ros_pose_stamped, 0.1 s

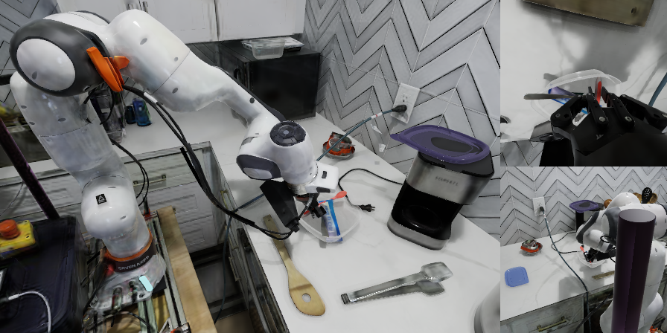R 509 -165 26, 38 9 -92, 4 99 12, 27. Camera 116 -563 578, 35 73 -58, 89 -45 -3
pose: {position: {x: 0.5087, y: -0.1648, z: 0.0264}, orientation: {x: 0.034, y: 0.979, z: 0.054, w: 0.194}}
gripper: {position: 0.0268}

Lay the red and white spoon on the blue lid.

pose: {position: {x: 0.5086, y: -0.1648, z: 0.0264}, orientation: {x: 0.034, y: 0.979, z: 0.054, w: 0.194}}
gripper: {position: 0.0000}
